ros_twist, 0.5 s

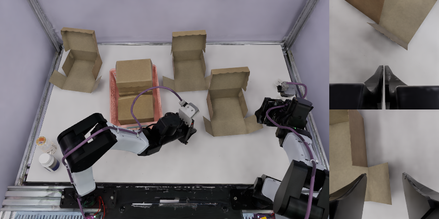R 311 -355 93, 83 10 -55, 1 -99 -17, 51. L 252 -80 62, 53 -74 -42, -75 -64 18, 2. Camera -175 11 956, 50 2 -87, 1 -100 -2

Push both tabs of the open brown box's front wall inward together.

right_twist: {linear: {x: -0.024, y: -0.046, z: -0.018}, angular: {x: 0.30, y: 0.12, z: 0.02}}
right_gripper: {position: 0.052}
left_twist: {linear: {x: 0.004, y: -0.014, z: -0.024}, angular: {x: 0.00, y: -0.01, z: 0.00}}
left_gripper: {position: 0.003}
